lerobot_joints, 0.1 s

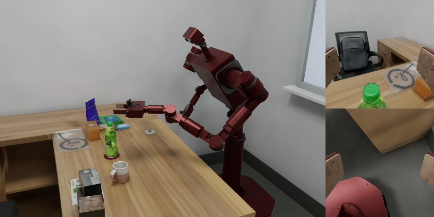R joints 61 -77 -74 -116 39 25 -1, 235 -405 -85, 55 2 -84, -28 -94 -20, 74. L joints 11 89 -41 -82 26 37 -56, 814 138 276, 94 -35 -1, -35 -94 1, 73. Base. Camera 1070 1698 849, -29 -89 -34, -95 31 0
{"right_j1.pos": 60.9, "right_j2.pos": -77.4, "right_j3.pos": -74.4, "right_j4.pos": -116.5, "right_j5.pos": 38.8, "right_j6.pos": 24.6, "right_j7.pos": -1.4, "right_grip.pos": 100, "left_j1.pos": 11.0, "left_j2.pos": 88.6, "left_j3.pos": -40.6, "left_j4.pos": -81.8, "left_j5.pos": 25.8, "left_j6.pos": 37.4, "left_j7.pos": -56.1, "left_grip.pos": 99, "forward.pos": 0.0, "left.pos": 0.0, "turn_left.pos": 0.0}

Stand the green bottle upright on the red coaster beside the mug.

{"right_j1.pos": 60.9, "right_j2.pos": -77.4, "right_j3.pos": -74.4, "right_j4.pos": -116.5, "right_j5.pos": 38.8, "right_j6.pos": 24.6, "right_j7.pos": -1.4, "right_grip.pos": 100, "left_j1.pos": 10.3, "left_j2.pos": 87.2, "left_j3.pos": -39.8, "left_j4.pos": -86.3, "left_j5.pos": 22.9, "left_j6.pos": 41.2, "left_j7.pos": -54.3, "left_grip.pos": 99, "forward.pos": 0.0, "left.pos": 0.0, "turn_left.pos": 0.0}
